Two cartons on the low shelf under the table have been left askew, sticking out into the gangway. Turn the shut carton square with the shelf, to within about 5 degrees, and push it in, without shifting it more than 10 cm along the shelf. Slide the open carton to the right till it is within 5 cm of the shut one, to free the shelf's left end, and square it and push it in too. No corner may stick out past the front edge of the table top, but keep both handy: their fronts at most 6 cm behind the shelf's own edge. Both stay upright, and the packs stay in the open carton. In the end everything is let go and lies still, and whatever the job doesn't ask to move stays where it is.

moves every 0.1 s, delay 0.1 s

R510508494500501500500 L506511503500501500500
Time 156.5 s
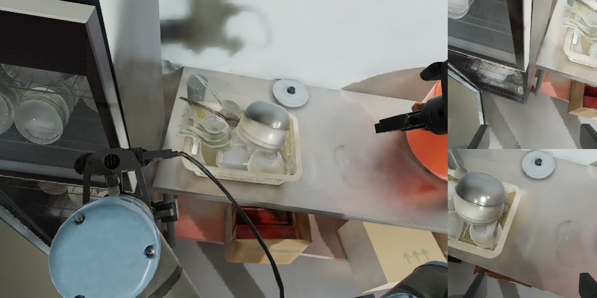C555 R610630362487588545597501524088 L475628303486587547597502525087

R520515489501502500500 L512522506500503500500
R539529479502504500500 L523542511500505500487
R549535474502505500500 L528552514499506500487
R557542469502506500500 L534562516499507499479
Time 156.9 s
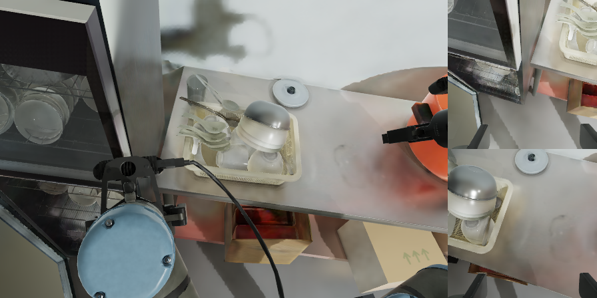C555 R619637358489588547598501521088 L480638306488587548598502521081

R556541469502505500500 L533561516499507499491
R556542469502505500500 L533561516500507499484
R556541469502505500500 L533561516500507500491
R556541469502506501500 L533561516500507500484
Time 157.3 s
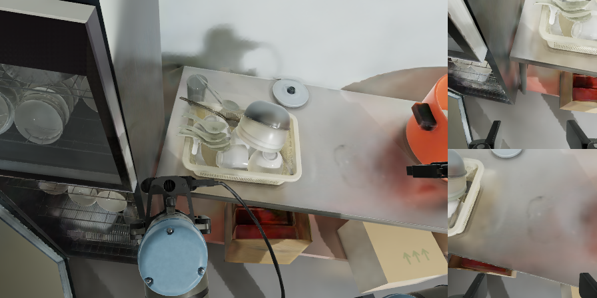C555 R640652347492586550599501515088 L492660312493587548599501512062

R556541468503506500500 L533561515499507500491
R556542469502505500500 L533561515499507499484
R555544469502505500500 L533561515499507499491
R554546471502505500500 L534562516499507500483
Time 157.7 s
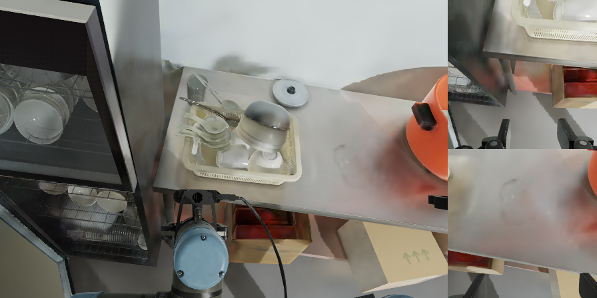C555 R660667336495585553600500508088 L504682317498587548600501503046

R553548471502505500500 L534561516499507500491
R551551473502503500500 L533562515499507500484
R549553474502503500500 L532562515500507500492
R546557476503502500500 L530564514501507500485
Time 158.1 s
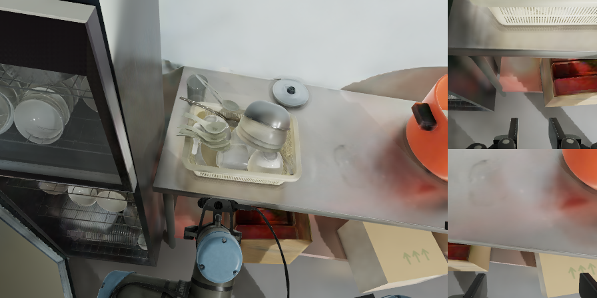C555 R679684326498583555600500503088 L516703324502588548600501494029

R544558478503502500500 L528565514502506500492
R541562479503501500500 L524566513504506499487
R539563481502501500500 L523566513505505499493
R536566482502501500500 L519568511507505498489
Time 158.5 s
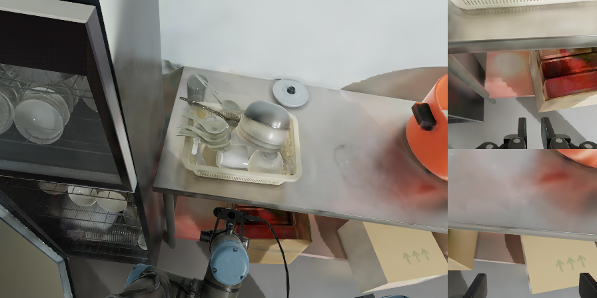C555 R695705318500581558600500501088 L526727329507586551599500486015

R534567484503500500500 L517569510508504498495
R532568487503499500500 L513570510511504498491
R530569489503498500500 L511570509512504498500
R526571491503498500500 L507571508514503497494
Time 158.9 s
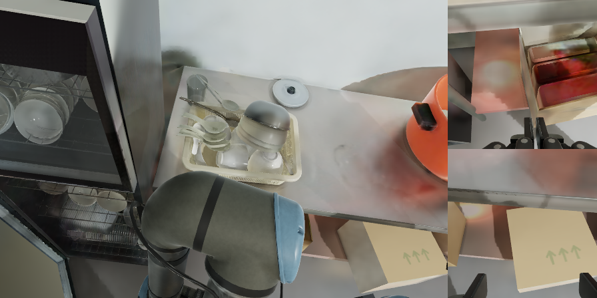C555 R707730313499579561600500501088 L532751333512579560598500481005

R523573491504497500500 L504571507514503497500
R520574493503497501500 L501571506516502496500
R519574495503496501500 L498571505517502496500
R518574496503496500500 L495571504519501495500
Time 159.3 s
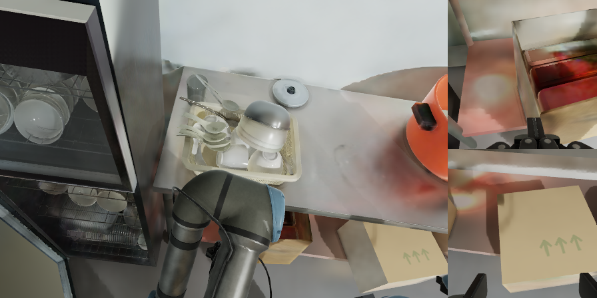C555 R715756310497577564600500505088 L533776336517565574598500478001

R518574496503496500500 L493570504520501496500
R517574496503496500500 L492569504520500495499
R517575496503496501500 L491570503520500495499
R517574496504496500500 L491569503520500495499
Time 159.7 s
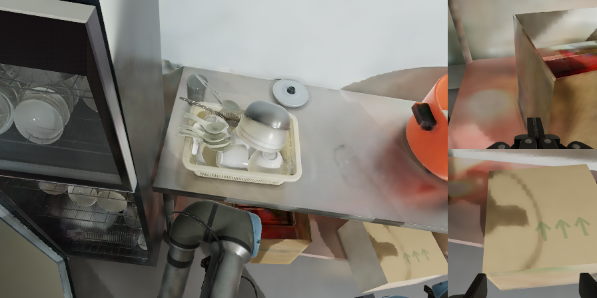C555 R722782309493574567599500510088 L531801338521544588597500477001

R517575495503497501500 L491570502520501495499
R513572497503497500500 L492565508517504495499
R510570498503497501500 L493562515515507496499
R504564501504497500500 L494551526509513498499
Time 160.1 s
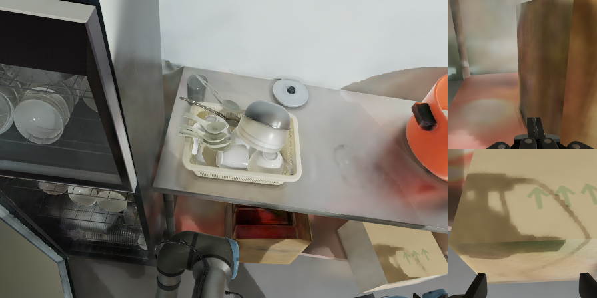C555 R727809308490572569599500514088 L528825341526520595597499474001

R502561502504497501500 L495545531505518499499
R498557503503498501500 L496534537500522500499
R498555503503498501500 L497529539499523500499
R495553504503499501500 L498525540497523501499
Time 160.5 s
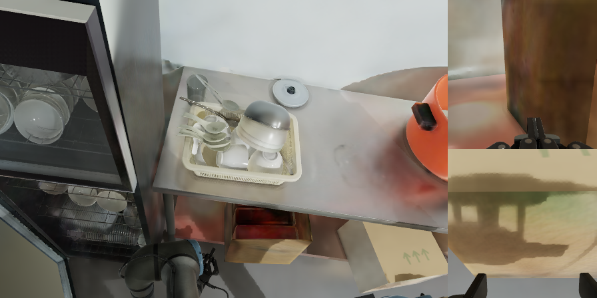C555 R728830309487568572598500518088 L526841352547514587588500453001

R496553505504498500500 L497524541497524502499
R496534503 L498515526498515502499
R498516501 L498505512500507501499
hold
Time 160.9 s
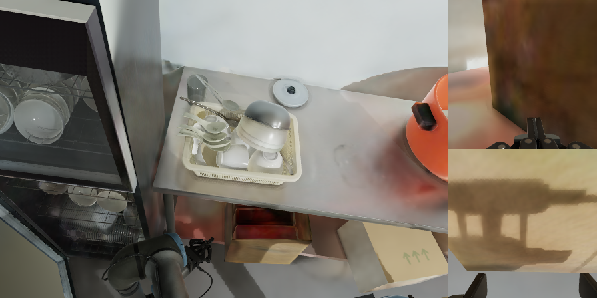C555 R727846310485566574598500520088 L526848364566518573574500433001

hold
hold
hold
R501501506502501501500 L503501505
R501502512504501501500 L507501509
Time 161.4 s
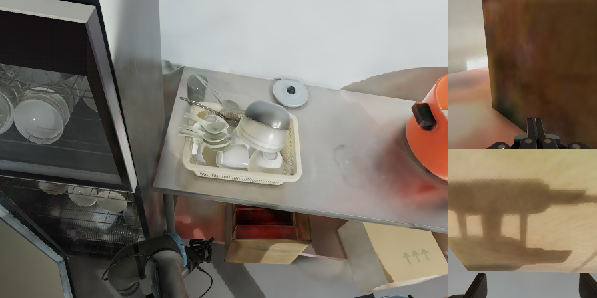C555 R727846310485565574598500520088 L526848365566518573574500433001

R501503516505502502500 L510501513
R500503516505501501500 L510500513500499500499
R501503517506502501500 L509499514
R500502515505501501500 L508499513
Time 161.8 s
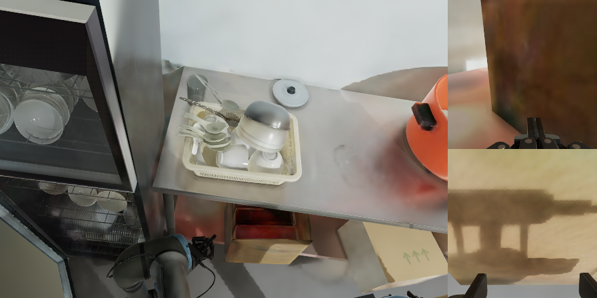C555 R727847315486561578598500518088 L529848368566518573575500433001

R499501512503501501500 L508499513
R498499510 L509499514
R497499510 L510499515
R497499509 L510499515
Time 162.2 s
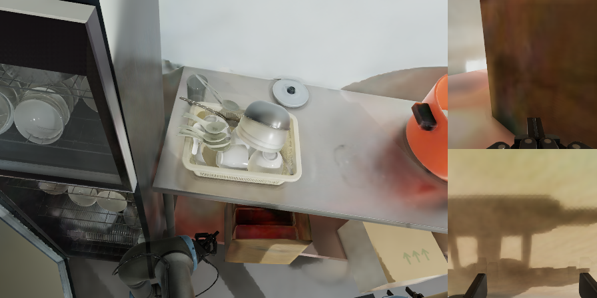C555 R727847320486558581599500517088 L532848373565518574575500434001

R497499509 L510499515500499499499
R497499507 L508499512
R496499507501501501500 L508500512
R495499507502501501500 L509501510
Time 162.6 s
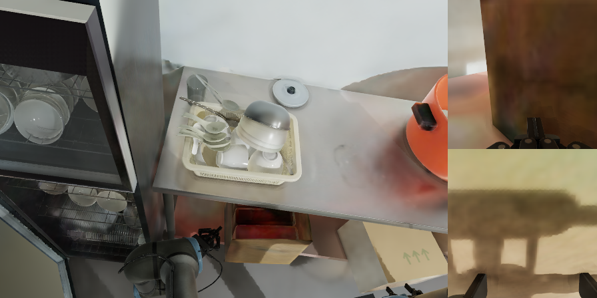C555 R727846322487558581599500516088 L535848378565517574575500434001

R494498510503502501500 L511501512
R493498511503501500500 L511500512
R494499510503501500500 L509500511
R494498510503501500500 L512500506
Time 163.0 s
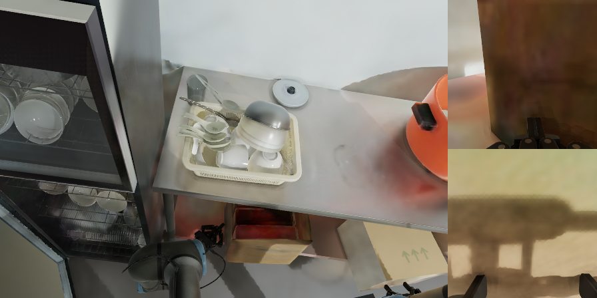C555 R725846325488555582599500514088 L538848382565517574575500434001

R495498510503501501500 L514500502499500501499
R494497511503501501500 L519500499
R495498511503501501500 L519500498
R495498510 L517498500
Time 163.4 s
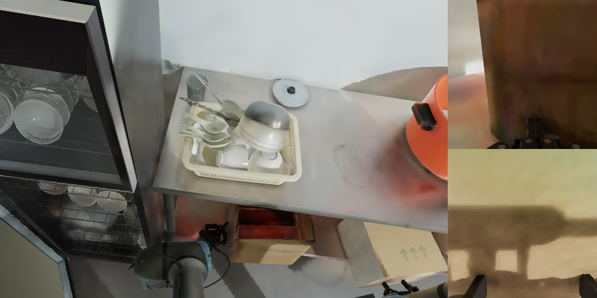C555 R724845328489553584599501512088 L542848384564518575576500435001

R495499510502501500500 L516499499499501500499
R495499510502501500500 L517499499
R494499511503502500500 L519498499499501501499
R494498516504503500500 L519498499
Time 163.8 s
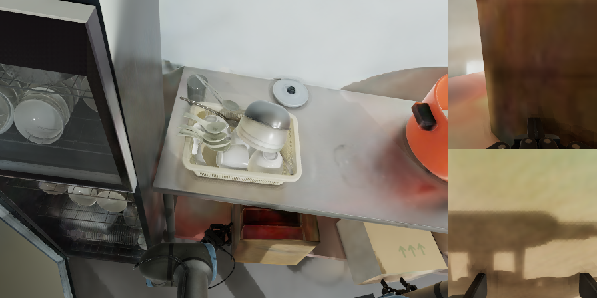C555 R723845329490551585599501511088 L548848383564519574576500434001

R492499517504503500500 L517498500
R495496512 L514499500
R492497514503501501500 L511500499499500500499
R495497508 L510500499
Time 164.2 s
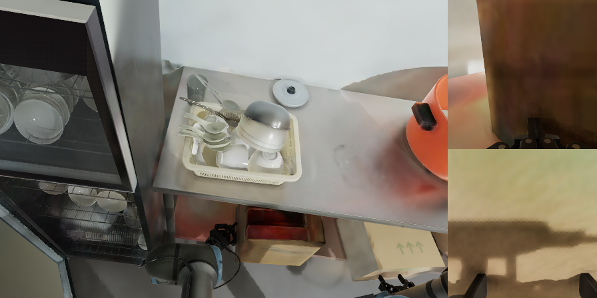C555 R722845332493549587600500508088 L553848384564520574576500435001

R493496515503501501500 L510500498
R496498508 L511498500
R496499508502501500500 L510498500
R496499508502501500500 L511497500500501501499
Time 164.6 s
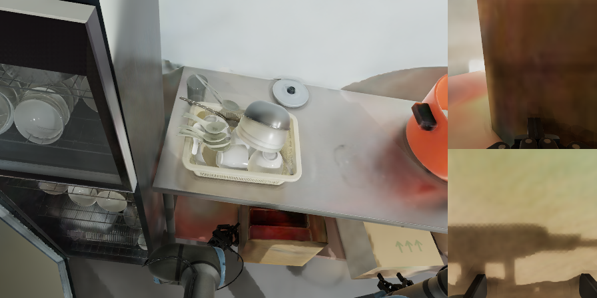C555 R721844335494547588600501506088 L556848383564521574576500435001

R496499508 L510498500
R496499507502501500500 L511497500
R496499507 L510497500
R497499508502501500500 L510498499499500500499
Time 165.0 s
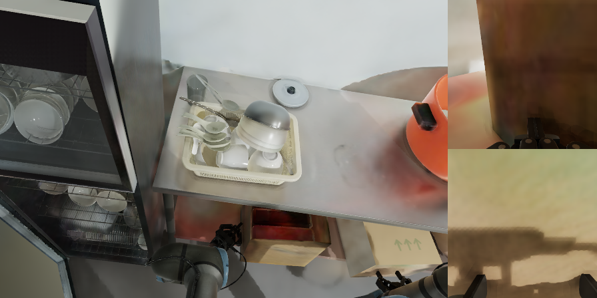C555 R720844337496545589600500505088 L559847383564521574576501435001

R497499508 L510498499
R497498508502501500500 L511498500
R496498508502500500500 L511498500
R496498508503501500500 L511498500
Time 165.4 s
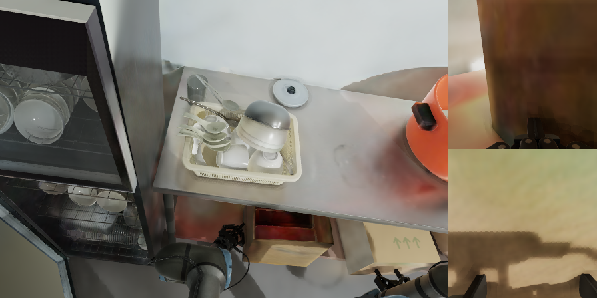C555 R719844340497544590600501503088 L561847383563522574576500435001

R496499508 L510499500
R496498508 L510499500499501500499
R497499508502500500500 L510499500
R497498508 L510500499
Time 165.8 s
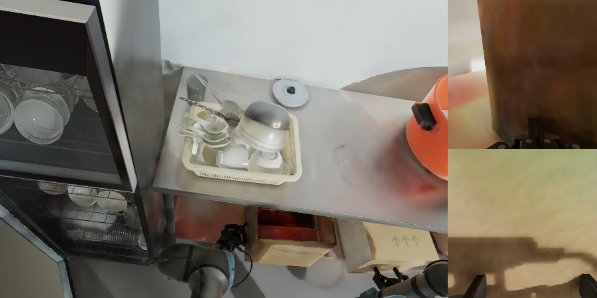C555 R718843342498542591600501502088 L564847383564522574576500435001

R497498508503501500500 L511499499
R497498508 L511498499
R497498508502501500500 L511499498
R497498508502501500500 L511498499499501501499
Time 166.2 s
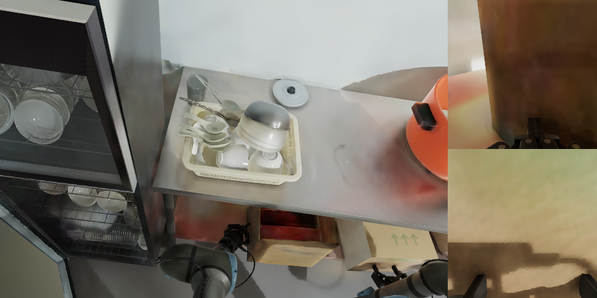C555 R717843344499539592600501501088 L567847383564523574576500435001

R497499508 L511498500
R497499508502501499500 L510498500
R498499508 L510498500
R497499508502501499500 L510499499
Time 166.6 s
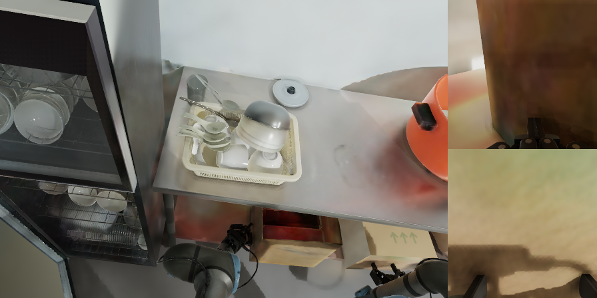C555 R716843346501538593600501499088 L570847383564524573575500434001

R498498508 L511499499
R497497508502501500500 L511499499
R498498508 L510500498
R498498508502501500500 L510500498499500500499
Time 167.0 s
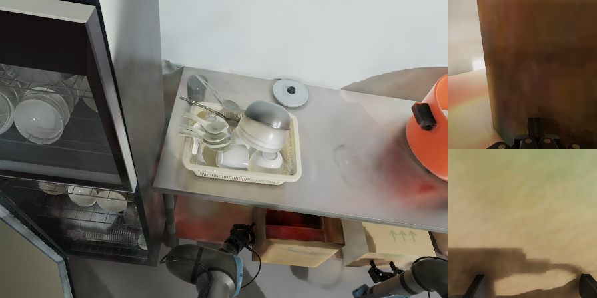C555 R716843348502536593600501497088 L573846384564524573575500434001

R498499508502501500500 L510500498
R497499508503501500500 L511499498
R497499508 L511498500
R498499508502501499500 L511498500499501501499
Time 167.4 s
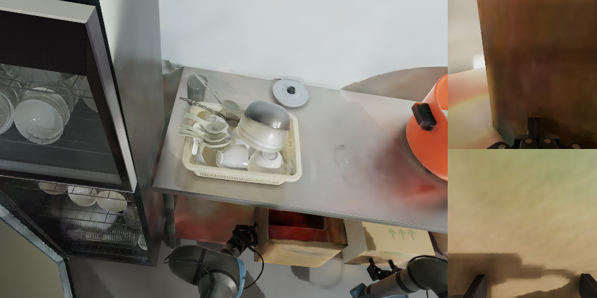C555 R715842351504534594600501496088 L576846383563525573576500435001

R498498508 L510497500
R498498508502501499500 L510497499
R498498508 L511497500
R498498508502501500500 L511497500
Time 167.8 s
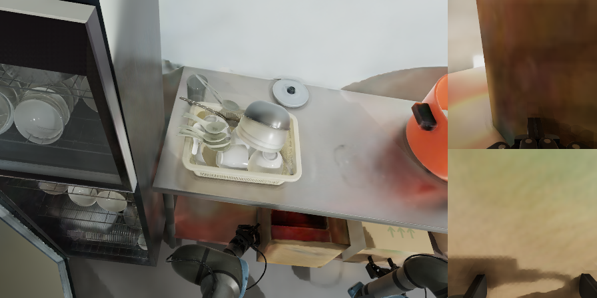C555 R714842353505532595600500494088 L579846383563526573576500434001

R498499508 L511498500
R498499508502501500500 L510499499
R498499508502501500500 L511498500
R498499508 L510499499
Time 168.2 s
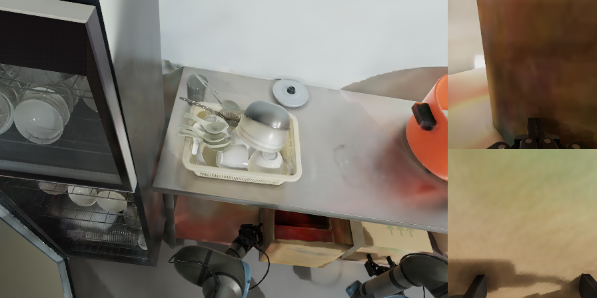C555 R714842355507531595600501493088 L582845383563526573575500434001

R498498508502501500500 L511500498499500501499
R498498508 L511499498
R498497508503501499500 L511499498
R498498508 L511497500
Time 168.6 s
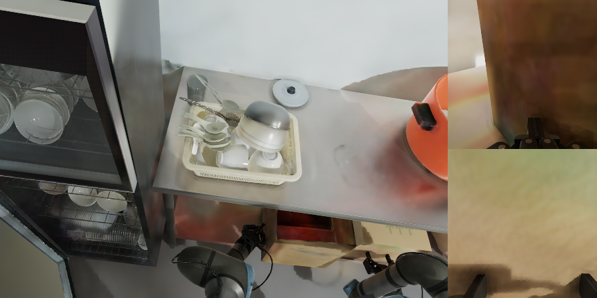C555 R713842357508529595600501491088 L585846383563527573576500435001

R499498509502501499500 L511497500
R499499509 L509498500
R498499508501501500500 L509498499
R498488497 L500488493
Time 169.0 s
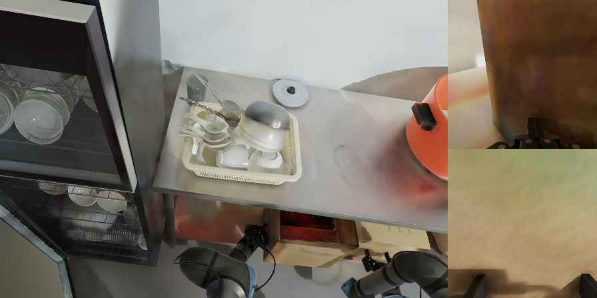C555 R713842360509527596599501490088 L587845383563527573576500435001

R497476486 L492478485
R498478486 L491479488
R500489493 L496489497
R500498500 L501498502
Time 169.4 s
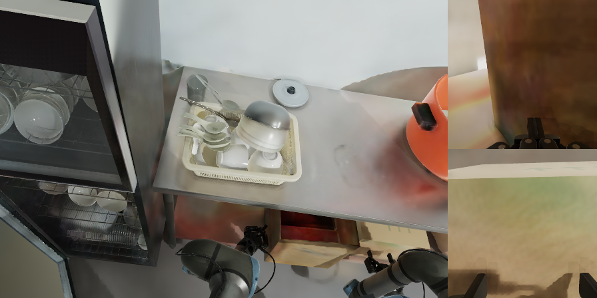C555 R712836356510526596599501490088 L586840379563527573576500434001

R500498500
R500500500 L500500500
R500500500
hold
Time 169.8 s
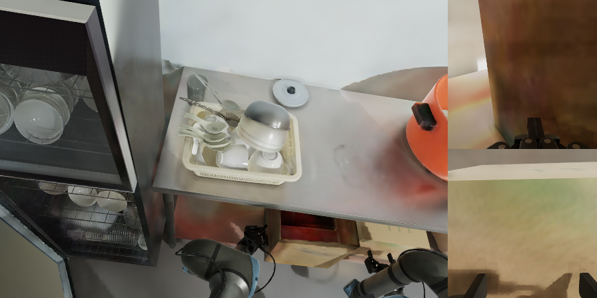C555 R712835356510526596599501490088 L586840379563527573575500434001

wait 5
R499499495499500500500 L495501492500499500514
R500497491498500500500 L490502483501499499505
R500494484496500501500 L482503468502498498517
R502492481494500501500 L478504458502497498505
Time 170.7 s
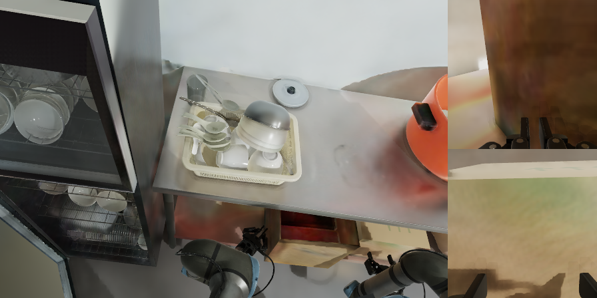C555 R711835354510528596599501490088 L583840376563526573576500435010

R501491477493500500500 L477506449502496498525
R501491477494500500500 L481507448502496498518
R501490477494500500500 L489507446502495497530
R501490477494500501500 L494507446502495498518
